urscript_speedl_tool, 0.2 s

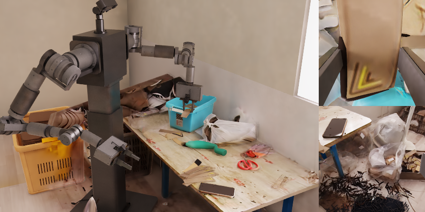R -116 767 1372, 87 37 -33, -35 -1 -94, 80. L 170 733 1947, -2 100 5, -92 -4 40, 43. Camera 927, 0 34 94, 100 0 0

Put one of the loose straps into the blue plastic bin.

speedl(in_tool([0.000, 0.000, 0.000, 0.00, 0.00, 0.00]), a=5) # right
rq_move(2) # right
speedl(in_tool([-0.313, 0.003, -0.298, 0.15, 0.08, 0.39]), a=5) # left
rq_move(131) # left
